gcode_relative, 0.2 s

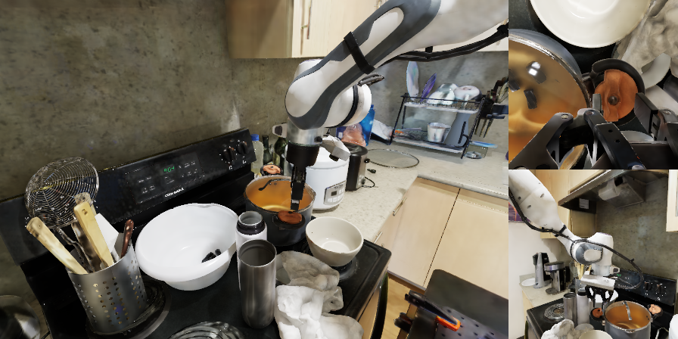R 514 -36 181, 3 8 -100, -54 84 5, 34. Camera 205 443 542, 62 -66 -42, -73 -68 -2

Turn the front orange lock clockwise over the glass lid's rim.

G91 G1 X0.1 Y0.6 Z-0.2 A-0.1 B0.0 C-0.2 S34.2
